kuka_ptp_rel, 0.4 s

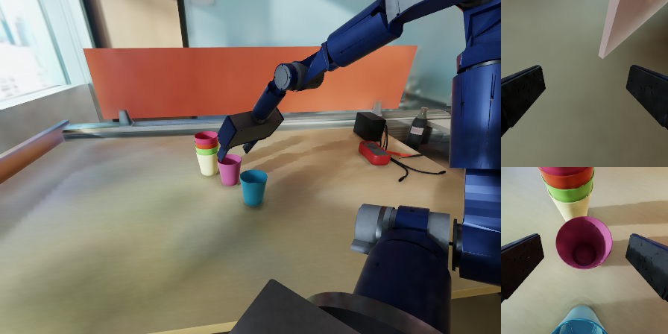R joints 74 67 71 98 -15 20 -3, 523 -533 121, 62 -17 -77, -27 -96 -1, 85. L joints -92 -102 79 -48 36 0 -20, 566 384 -516, 74 0 -67, 0 -100 -1, 86. Torso joints 226. Base. Head -53 28. Camera 89 -41 421, 53 -70 -47, -80 -60 0

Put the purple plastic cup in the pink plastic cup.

R: PTP_REL {A1 -1.82, A2 -0.71, A3 0.12, A4 0.01, A5 -0.09, A6 -1.89, A7 0.00}
R: GRIP(86.0)
